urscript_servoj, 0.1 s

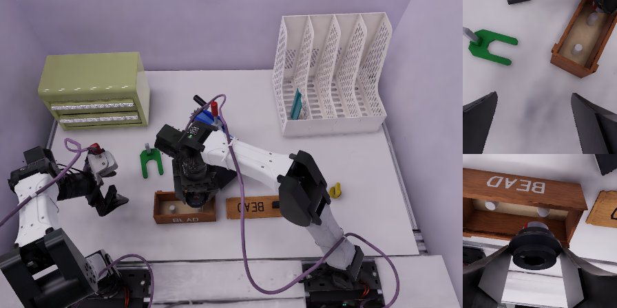R joints 58 127 116 -74 0 51, 203 79 100, 5 8 -100, 13 -99 -7, 58. L joints 27 69 47 -63 58 85, 225 280 136, 42 -74 -53, -87 -49 -1, 86. Camera -165 16 952, 51 -4 -86, -4 -100 2
servoj([1.0189, 2.2132, 2.0319, -1.2916, 0.0012, 0.8893]) # right
rq_move(84) # right
servoj([0.4781, 1.1989, 0.8142, -1.0973, 1.0169, 1.4840]) # left
rq_move(1) # left

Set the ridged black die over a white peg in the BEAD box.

servoj([1.0196, 2.2228, 2.0274, -1.2850, 0.0032, 0.8894]) # right
rq_move(192) # right
